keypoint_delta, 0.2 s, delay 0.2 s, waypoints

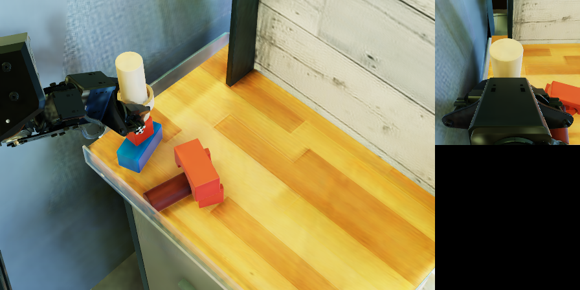R -97 579 482, 60 53 60, 70 1 -71, 40. Camera 670, 0 81 59, 100 0 0

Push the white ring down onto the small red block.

R499505499528501473472500529
